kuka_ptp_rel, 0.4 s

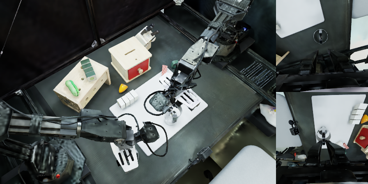R joints 14 27 -24 0 85 15, -126 5 166, -1 2 -100, 100 -1 -1, 11. L joints -34 -15 38 0 66 -18, -138 264 126, 0 0 -100, -96 29 0, 32. Camera -305 331 833, 39 -33 -86, -63 -77 0

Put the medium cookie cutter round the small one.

R: PTP_REL {A1 0.10, A2 0.58, A3 2.55, A4 0.09, A5 -3.09, A6 -0.03}
R: GRIP(0.0)
L: GRIP(31.9)
